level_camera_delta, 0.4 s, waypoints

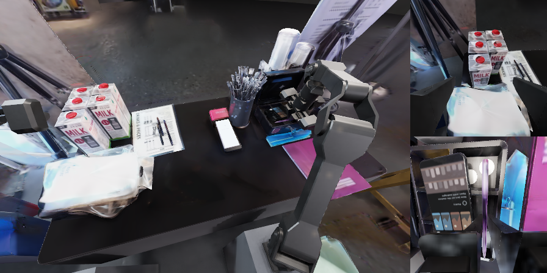R 371 456 484, 6 97 21, 27 19 -95, 5. L -416 239 252, -15 62 77, 98 1 19, 86. Camera 535, 0 77 64, 100 0 0

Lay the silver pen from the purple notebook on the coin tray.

R500508500500499500515 L500500500
